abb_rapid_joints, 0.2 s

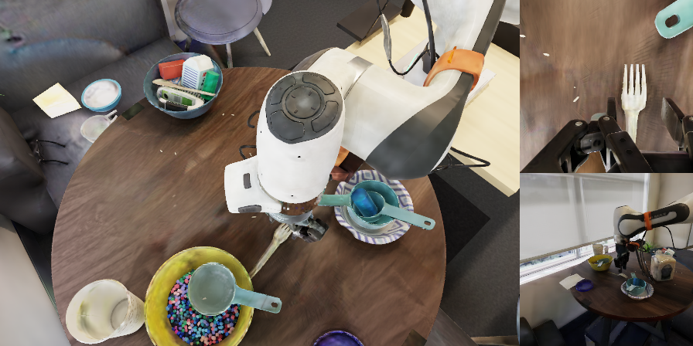R joints 2 37 8 -69 -6 104 0, 728 88 49, 0 0 -100, -18 98 0, 46. Camera 886 207 626, -30 -35 -89, -74 67 -1
MoveAbsJ [1.7,37.3,8.0,-68.6,-6.3,104.4,0.2], vmax, fine, tool0;
g_MoveTo 45.8;

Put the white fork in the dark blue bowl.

MoveAbsJ [1.5,36.9,8.1,-69.4,-6.3,104.7,0.2], vmax, fine, tool0;
g_MoveTo 45.1;
